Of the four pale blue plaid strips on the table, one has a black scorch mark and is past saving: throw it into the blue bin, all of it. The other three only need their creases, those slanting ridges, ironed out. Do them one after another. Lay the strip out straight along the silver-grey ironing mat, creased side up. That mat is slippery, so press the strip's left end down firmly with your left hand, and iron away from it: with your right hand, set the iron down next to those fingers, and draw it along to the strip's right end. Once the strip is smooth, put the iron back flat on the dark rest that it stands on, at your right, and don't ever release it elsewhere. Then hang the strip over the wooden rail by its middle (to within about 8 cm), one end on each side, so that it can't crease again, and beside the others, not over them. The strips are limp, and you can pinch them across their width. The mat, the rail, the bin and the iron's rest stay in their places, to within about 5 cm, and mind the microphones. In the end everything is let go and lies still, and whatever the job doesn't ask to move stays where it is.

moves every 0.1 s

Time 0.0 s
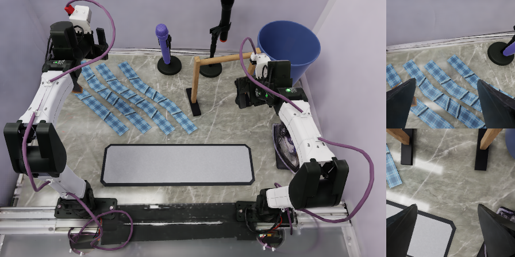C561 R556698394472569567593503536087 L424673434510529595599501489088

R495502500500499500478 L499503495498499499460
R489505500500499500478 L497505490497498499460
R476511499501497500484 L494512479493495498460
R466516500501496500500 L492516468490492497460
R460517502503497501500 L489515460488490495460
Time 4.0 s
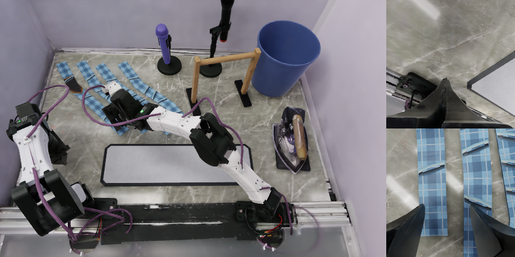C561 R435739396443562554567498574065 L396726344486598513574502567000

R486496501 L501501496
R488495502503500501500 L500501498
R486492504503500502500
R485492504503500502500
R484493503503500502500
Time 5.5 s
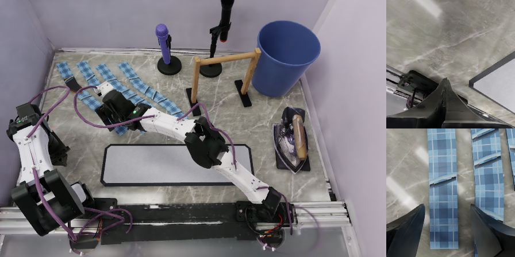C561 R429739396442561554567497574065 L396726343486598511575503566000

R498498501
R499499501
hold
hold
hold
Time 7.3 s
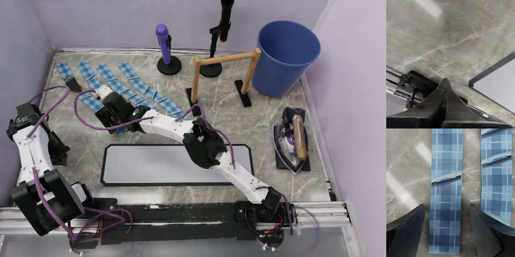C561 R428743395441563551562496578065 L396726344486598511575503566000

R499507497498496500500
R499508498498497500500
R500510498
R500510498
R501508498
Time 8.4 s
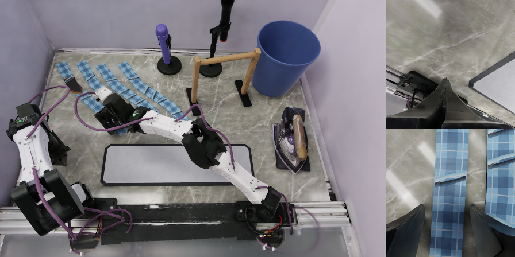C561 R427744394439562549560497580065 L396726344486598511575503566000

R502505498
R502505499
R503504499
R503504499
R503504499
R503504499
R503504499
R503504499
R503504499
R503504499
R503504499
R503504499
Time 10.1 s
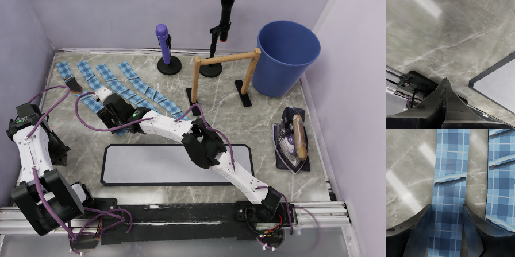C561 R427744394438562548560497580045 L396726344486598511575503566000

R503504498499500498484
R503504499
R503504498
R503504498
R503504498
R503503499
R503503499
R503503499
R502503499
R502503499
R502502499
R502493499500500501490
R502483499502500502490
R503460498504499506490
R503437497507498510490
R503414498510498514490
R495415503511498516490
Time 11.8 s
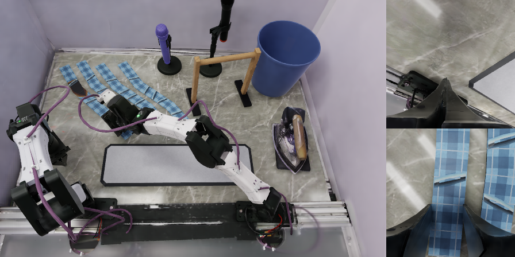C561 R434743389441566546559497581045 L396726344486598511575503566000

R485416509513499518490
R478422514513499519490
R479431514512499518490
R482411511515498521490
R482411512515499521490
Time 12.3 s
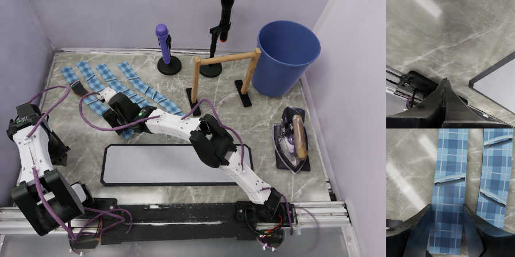C561 R435738389439565546558497581045 L396726344486598511575503566000

R482414512514499521490
R478422514514499521490
R483415510514499522490
R485425509513499519490
R486428509512499518490
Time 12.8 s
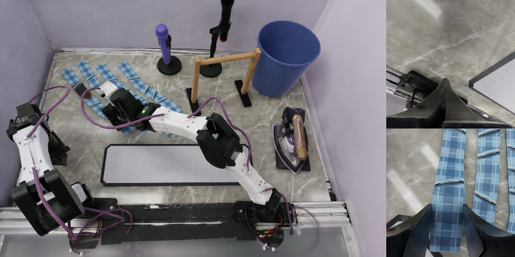C561 R435728389435559548558497582045 L396726344486598511575503566000

R483429511513499519490
R486413509514499522490
R486419509514499520490
R486422509513499520490
R484427510513499519490
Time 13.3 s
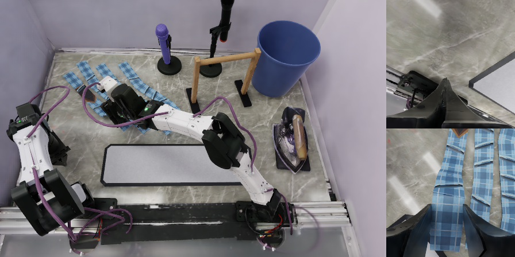C561 R435720388432554549557497582045 L396726344486598511575503566000

R487414508514499521490
R489421507513499520490
R489423507513499519490
R488428508512499519490
R490413507514499521490
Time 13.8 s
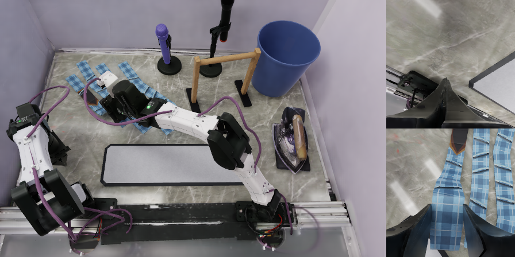C561 R435713388429550550557497582045 L396726344486598511575503566000

R490420506513499520490
R490423506513499519490
R489428506513499519490
R492414505514499521490
R492420505513499520490
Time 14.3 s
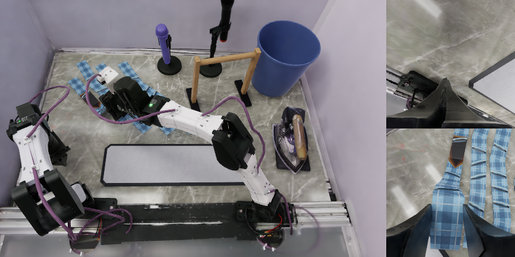C561 R435706388427546551556497583045 L396726344486598511575503566000

R492423505513499519490
R491429505512499519490
R494413503514499521490
R494419503514499520490
R494421504513499520490
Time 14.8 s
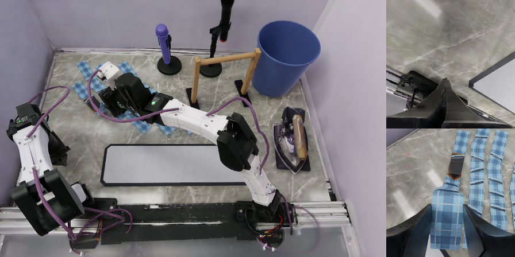C561 R435698388425541552555497583045 L396726344486598511575503566000

R493427504513499519490
R495413503514499521490
R495419503514499520490
R496421503513499519490
R495424503513499519490
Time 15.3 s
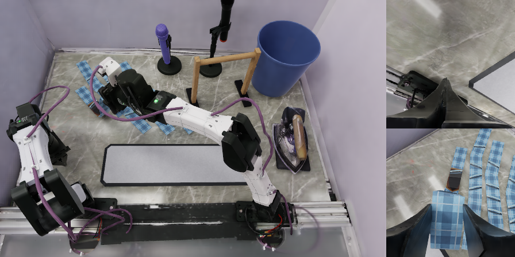C561 R435692387423537552555497584045 L396726344486598511575503566000

R497405501515499522490
R497410502514499522490
R497412502514499521490
R496416503513499521490
R495422504513500520490
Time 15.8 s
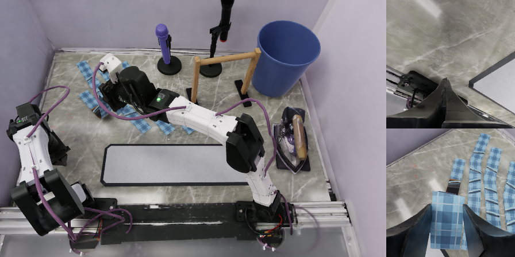C561 R436687387422534552554497584045 L396726344486598511575503566000

R494426504513500519490
R494427504512500519490
R499406501515499522490
R500415501513499520490
R504411498513499520490
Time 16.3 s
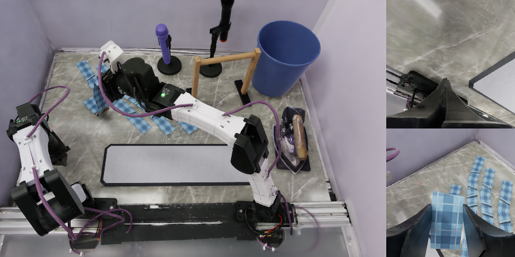C561 R436668387418519554554496584045 L396726344486598511575503566000

R511417498512498519490
R517423499512498518490
R529427501510499514490
R537426502509502512490
R542436502507504509490
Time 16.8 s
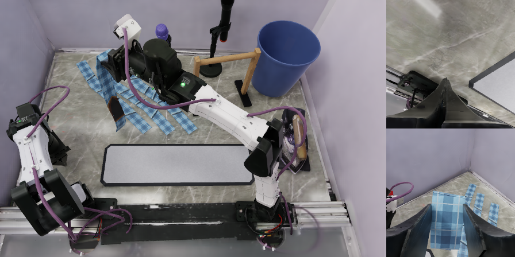C561 R447641387417500555555496583045 L396726344486598511575503566000

R543448502505506506490
R541466503503507503490
R538480506501508501490
R536489508500508499490
R535496511499509498490
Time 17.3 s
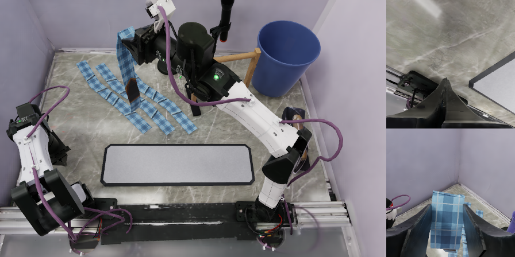C561 R465622385421490561561495579045 L396726344486598511575503566000

R536500513498510498490
R536502514498511498490
R535504515498511497490
R535503515498511497490
R535503515497511497490
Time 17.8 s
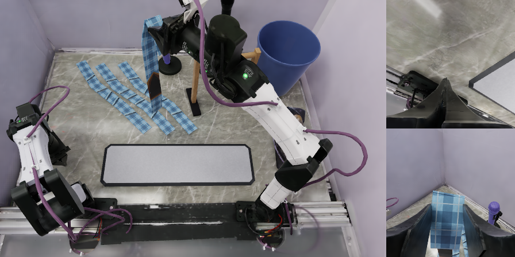C561 R482614387428489569569495572045 L396726344486598511575503566000

R535503516497511498490
R535501515498511498490
R536497515498511499490
R536494514499510499490
R537491515499510500490
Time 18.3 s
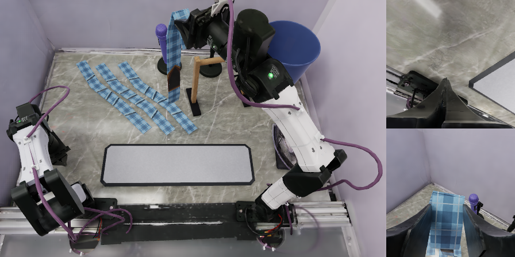C561 R498610389437490577578495563045 L396726344486598511575503566000

R538490515500510500490
R537490515500509500490
R536491515500509500490
R535491516499508500490
R534493517501509500490
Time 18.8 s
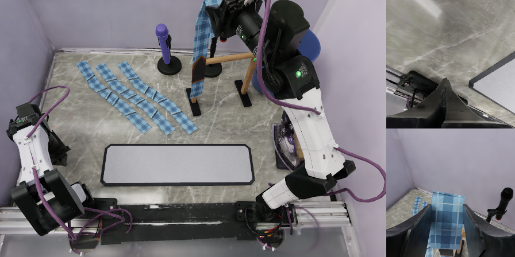C561 R517602392449488585586495551045 L396726344486598511575503566000

R534494518502509500490
R533497520503510500490
R533497521504511500490
R534497524504511500490
R534498526505511501490
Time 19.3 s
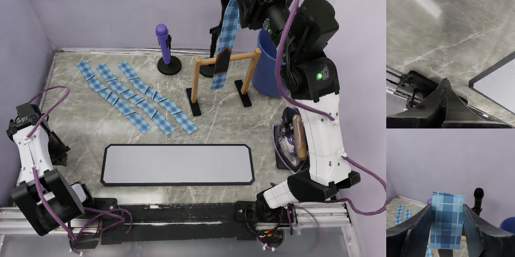C561 R535597394463483591593493537045 L396726344486598511575503566000

R534498530505511501490
R533499531506511501490
R533498532506511501490
R534498532507511501490
R535497532507511501490
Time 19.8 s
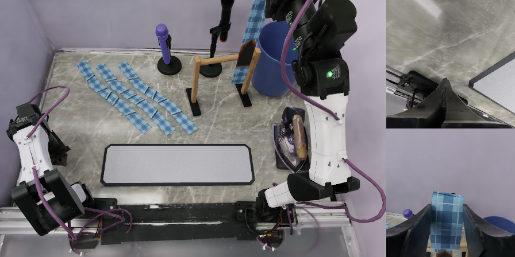C561 R552594399479476595598493520045 L396726344486598511575503566000

R535496532507511501490
R536496533507511501490
R537497535507511501490
R537499538506511501490
R538502541505511501490
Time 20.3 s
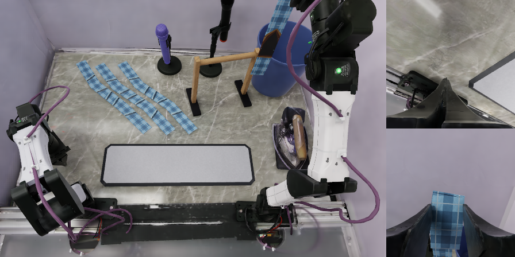C561 R569589403495467594600493502045 L396726344486598511575503566000

R538503542505511501490
R540500541506511501490
R539495540508511501490
R539493541509511502490
R537494545513509501490
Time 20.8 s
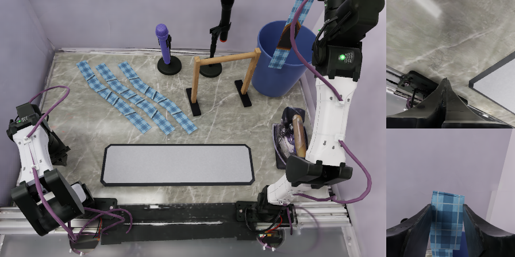C561 R584587411508462592599493488044 L396726344486598511575503566000

R536498549517507500490
R534501553520506499490
R531504557522505498490
R526511560522503498490
R525517561522503497490
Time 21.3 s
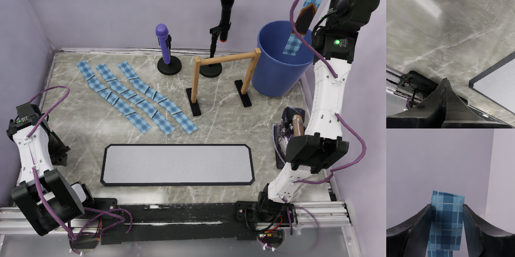C561 R596584425514442580597494478044 L396726344486598511575503566000

R522526557514502499490
R519530550507501500490
R513534540499500502490
R509532530495500503490
R505527523495500503490
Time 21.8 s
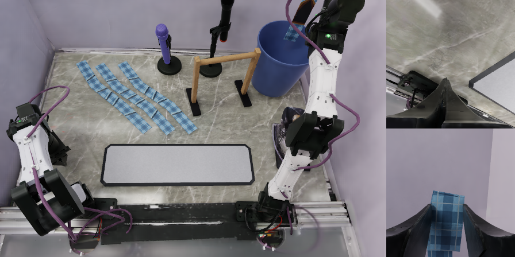C561 R602593439515439578597494476044 L396726344486598511575503566000

R505534526492500503490
R506540530490499504490
R506545532488499504490
R506546533488499504490
R506544532489499504490
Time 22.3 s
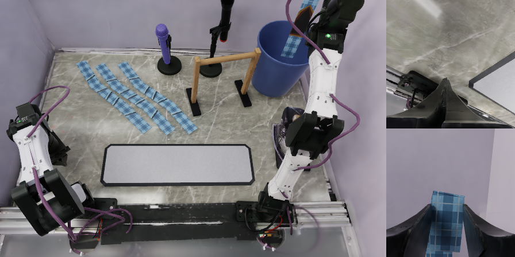C561 R602596440516443581597494476044 L396726344486598511575503566000

R506544532490500504490
R507544531490500504490
R507544532490500504490
R506545532490499504490
R506545532490499504490
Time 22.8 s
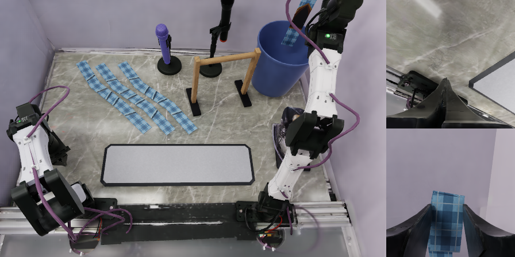C561 R602599442517448584597493477044 L396726344486598511575503566000

R506544531490499504490
R506540529492500503490
R506537527493500503490
R505534525494500503490
R505533525494500503490
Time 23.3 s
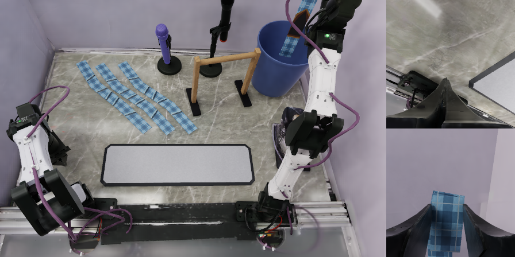C561 R603602444517450585597493477044 L396726344486598511575503566000

R505533524495499503490
R505532524495499503490
R504529522496500503490
R503521515497500502490
R501509506
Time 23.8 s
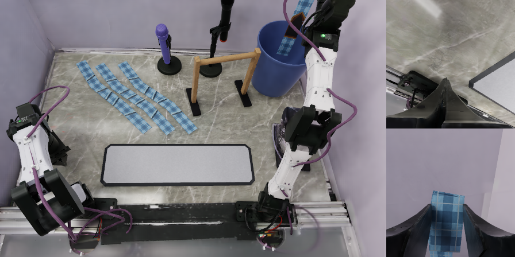C561 R604611451518456588597494478044 L396726344486598511575503566000

R500498498
R499492495
R499493495
R499494496
R500495496
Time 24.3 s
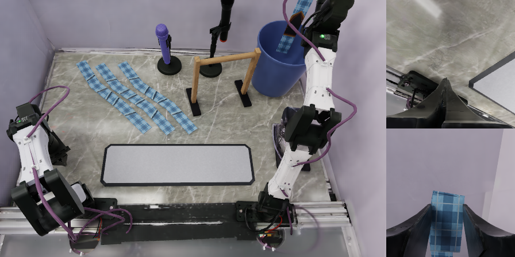C561 R604611451518456588597494478044 L396726344486598511575503566000

R500494496
R499495496
R499495496
R499495496
R499495497
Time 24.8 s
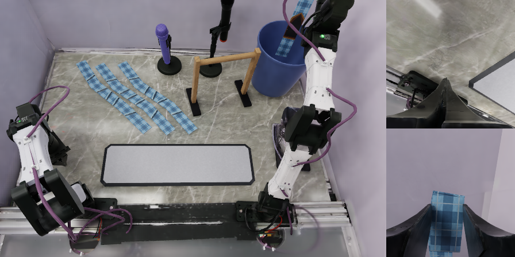C561 R604611451518456588597495477044 L396726344486598511575503566000

R499495496
R499495497
R499495497
R499496497
R500497498
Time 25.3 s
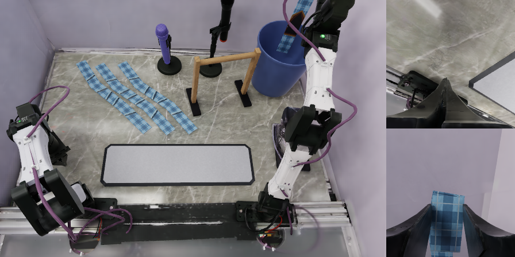C561 R604610450518455588597495477044 L396726344486598511575503566000

R500498499
hold
hold
hold
hold
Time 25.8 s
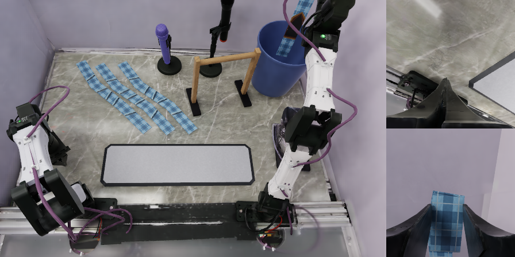C561 R604610450518455587597495477044 L396726344486598511575503566000

hold
hold
hold
hold
hold
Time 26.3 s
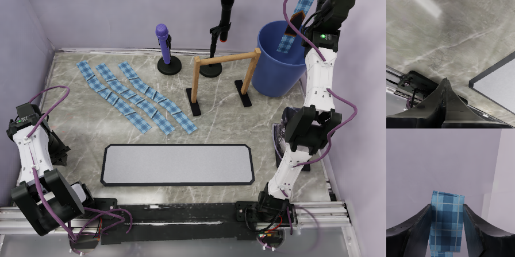C561 R604610450518455587597495477044 L396726344486598511575503566000

hold
hold
hold
hold
hold
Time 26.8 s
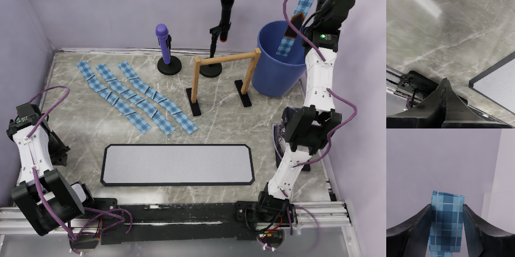C561 R604610450518455587597495477044 L396726344486598511575503566000

hold
hold
hold
hold
R500502501
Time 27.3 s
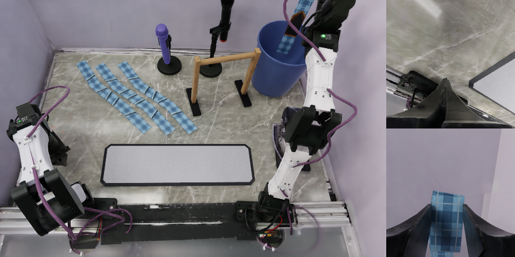C561 R604610450518455587597495477044 L396726344486598511575503566000

R500502501
R500502501
R500502501
R500502501
R500502501
